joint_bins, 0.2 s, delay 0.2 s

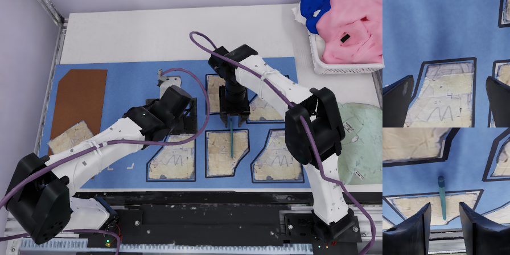R joints 34 131 109 -75 -3 34, 307 -63 36, -13 -1 -99, 0 -100 1, 34. L joints -40 89 57 -29 -16 -36, 287 107 73, 52 -8 -85, -1 -100 9, 88. Camera 4 6 849, 33 7 -94, 3 -100 -7

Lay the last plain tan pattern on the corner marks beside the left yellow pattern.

128 128 128 128 128 128 98 139 118 123 115 121 110 255
